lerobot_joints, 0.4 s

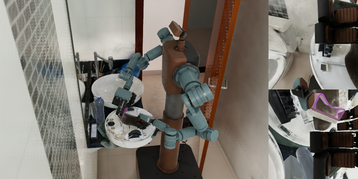R joints 148 -86 0 63 -139 -16 4, 384 55 139, 15 2 -99, -70 -71 -12, 67, tips -67 -68 110, -95 -153 119, -69 -162 116, -14 -82 62, 5 -92 54. L joints -60 -90 -126 129 -92 -96 -68, 255 249 108, 34 37 -86, 67 -74 -5, 146, tips -81 47 121, -118 211 86, -92 221 83, -12 82 61, 8 92 53. Camera 464 1496 1307, -9 -82 -56, -99 11 0
{"right_j1.pos": 147.8, "right_j2.pos": -86.5, "right_j3.pos": 0.2, "right_j4.pos": 62.8, "right_j5.pos": -139.1, "right_j6.pos": -15.8, "right_j7.pos": 3.9, "right_grip.pos": 46, "right_thumb_x.pos": -66.6, "right_thumb_y.pos": -68.1, "right_thumb_z.pos": 110.1, "right_index_x.pos": -94.6, "right_index_y.pos": -152.9, "right_index_z.pos": 118.5, "right_middle_x.pos": -69.2, "right_middle_y.pos": -161.6, "right_middle_z.pos": 115.8, "right_ring_x.pos": -14.1, "right_ring_y.pos": -81.6, "right_ring_z.pos": 62.0, "right_little_x.pos": 5.4, "right_little_y.pos": -92.3, "right_little_z.pos": 53.8, "left_j1.pos": -59.6, "left_j2.pos": -89.7, "left_j3.pos": -126.4, "left_j4.pos": 129.3, "left_j5.pos": -92.2, "left_j6.pos": -95.8, "left_j7.pos": -67.7, "left_grip.pos": 100, "left_thumb_x.pos": -80.6, "left_thumb_y.pos": 47.1, "left_thumb_z.pos": 120.6, "left_index_x.pos": -118.3, "left_index_y.pos": 211.0, "left_index_z.pos": 86.1, "left_middle_x.pos": -91.8, "left_middle_y.pos": 221.3, "left_middle_z.pos": 83.1, "left_ring_x.pos": -12.1, "left_ring_y.pos": 82.2, "left_ring_z.pos": 60.6, "left_little_x.pos": 8.4, "left_little_y.pos": 91.7, "left_little_z.pos": 52.9}

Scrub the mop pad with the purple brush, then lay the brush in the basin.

{"right_j1.pos": 143.4, "right_j2.pos": -88.1, "right_j3.pos": 2.8, "right_j4.pos": 63.2, "right_j5.pos": -139.2, "right_j6.pos": -14.0, "right_j7.pos": -1.9, "right_grip.pos": 33, "right_thumb_x.pos": -67.0, "right_thumb_y.pos": -67.6, "right_thumb_z.pos": 110.6, "right_index_x.pos": -94.5, "right_index_y.pos": -152.7, "right_index_z.pos": 118.5, "right_middle_x.pos": -69.2, "right_middle_y.pos": -161.4, "right_middle_z.pos": 115.9, "right_ring_x.pos": -14.1, "right_ring_y.pos": -81.5, "right_ring_z.pos": 61.7, "right_little_x.pos": 5.4, "right_little_y.pos": -92.3, "right_little_z.pos": 53.7, "left_j1.pos": -59.6, "left_j2.pos": -89.7, "left_j3.pos": -126.4, "left_j4.pos": 129.3, "left_j5.pos": -92.3, "left_j6.pos": -95.7, "left_j7.pos": -67.7, "left_grip.pos": 99, "left_thumb_x.pos": -80.7, "left_thumb_y.pos": 47.0, "left_thumb_z.pos": 120.6, "left_index_x.pos": -118.5, "left_index_y.pos": 211.2, "left_index_z.pos": 85.8, "left_middle_x.pos": -91.9, "left_middle_y.pos": 221.5, "left_middle_z.pos": 82.9, "left_ring_x.pos": -12.1, "left_ring_y.pos": 82.4, "left_ring_z.pos": 61.0, "left_little_x.pos": 8.4, "left_little_y.pos": 91.7, "left_little_z.pos": 52.9}
